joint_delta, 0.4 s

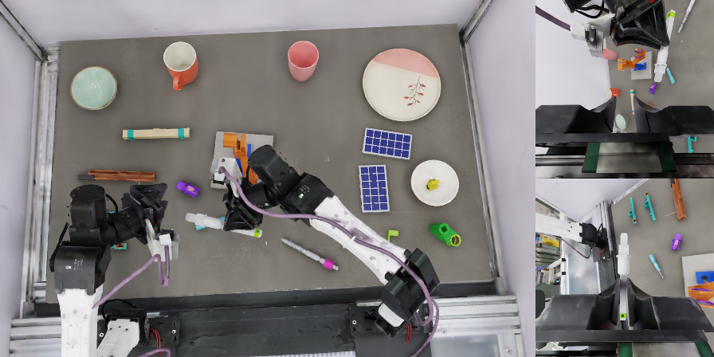R joints 45 97 87 -37 -43 -4, 218 67 227, -14 84 -53, 87 -16 -48, 12. L joints -6 61 80 -64 45 92, 256 187 330, 42 -75 -51, -69 10 -71, 34. Camera -14 -11 1441, 26 -1 -97, -5 -100 0

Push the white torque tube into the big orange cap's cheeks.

R439506626346423515488 L431496535492468593501
